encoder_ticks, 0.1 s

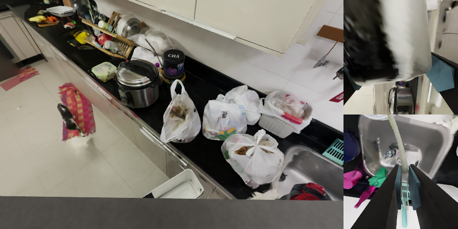R joints 136 -9 42 79 84 -87 26, 253 -758 483, 0 -1 -100, 51 86 -1, 9. L joints -48 -97 116 -85 64 -44 63, 205 64 370, 54 -84 0, 1 0 -100, 73. Torso joints 208. Base. Camera 70 -1 1016, 64 -1 -77, 1 -100 1
3595,1946,2526,2942,3000,1056,2345,9,1499,941,3363,1075,2771,1549,2768,73,208,0,0,2048

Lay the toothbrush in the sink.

3602,1949,2513,2942,3004,1057,2345,4,1499,941,3363,1075,2771,1549,2768,61,208,0,0,2048
